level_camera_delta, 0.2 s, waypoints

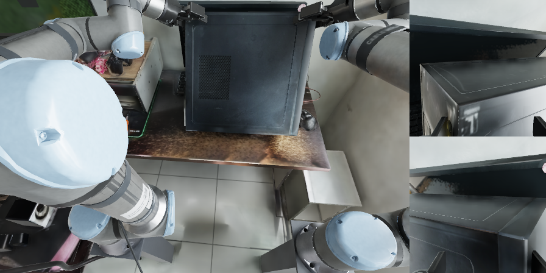R 304 344 683, -49 59 65, 87 38 31, 88. L -43 344 717, 60 58 54, 79 -38 -47, 88. Camera 748, -3 82 58, 100 4 0

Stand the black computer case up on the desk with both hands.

R491484484520498499500 L505486481520501497500
